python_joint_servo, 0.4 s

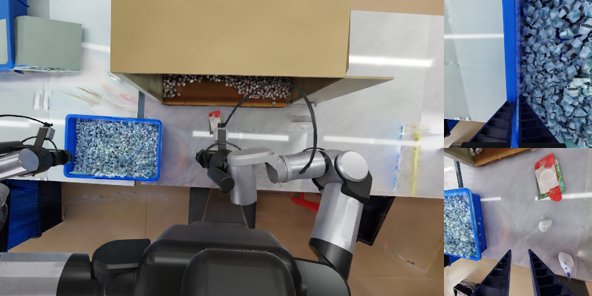R joints -69 -36 62 -128 -59 82 13, 255 59 162, 18 38 -91, -2 -92 -39, 27. L joints -16 104 -57 -80 114 38 110, 218 626 76, 11 11 -99, 0 -99 -11, 10. Camera 303 7 936, -3 0 -100, 6 -100 0
right.servo_j([-1.198, -0.626, 1.081, -2.228, -1.024, 1.424, 0.229])
right.gripper.move(0.027)
left.servo_j([-0.279, 1.808, -1.000, -1.399, 1.982, 0.662, 1.918])
left.gripper.move(0.010)

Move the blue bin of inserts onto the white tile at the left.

right.servo_j([-1.193, -0.680, 1.056, -2.270, -1.058, 1.431, 0.218])
right.gripper.move(0.028)
left.servo_j([-0.269, 1.798, -1.012, -1.340, 1.940, 0.619, 1.925])
left.gripper.move(0.000)
